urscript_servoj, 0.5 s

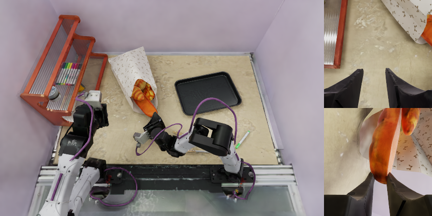R joints 69 118 45 52 38 -82, 285 57 61, 84 45 -31, 22 24 95, 18. L joints -10 33 41 -38 -8 -5, 228 284 202, 85 -1 -53, -1 -100 0, 38. Camera -155 24 977, 47 -1 -88, -1 -100 0
servoj([1.1987, 2.0644, 0.7804, 0.8989, 0.6675, -1.4377]) # right
rq_move(206) # right
servoj([-0.1739, 0.5821, 0.7103, -0.6709, -0.1418, -0.0914]) # left
rq_move(153) # left

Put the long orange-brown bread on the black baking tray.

servoj([1.2007, 2.0665, 0.7748, 0.9241, 0.6658, -1.4362]) # right
rq_move(255) # right
rq_move(151) # left
